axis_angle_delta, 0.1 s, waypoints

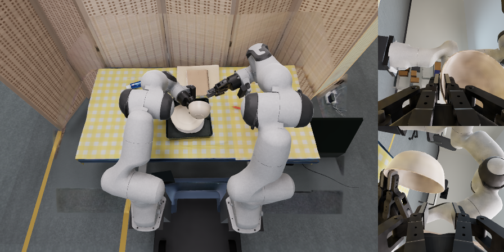R 464 -69 326, -44 89 -9, -21 0 98, 34. L 419 -12 211, -79 -60 15, 19 -1 98, 7. Camera -198 3 1233, 46 3 -89, 2 -100 -2

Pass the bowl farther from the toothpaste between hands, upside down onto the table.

right position: -0.2 0.0 0.2; rotation: -0.93 0.03 -0.37 0.4; gripper: 3.4
left position: 0.7 -0.5 -0.5; rotation: 0.17 0.96 -0.21 1.7; gripper: 0.0
